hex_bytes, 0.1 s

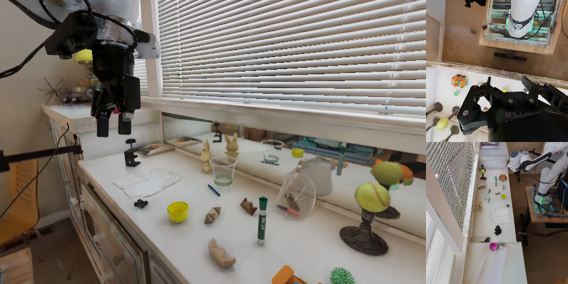R -197 97 400, -1 94 -33, -78 20 59, 86. Camera 366, 0 27 96, 100 2 0

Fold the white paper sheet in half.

77E8427FB8027DD7831E2
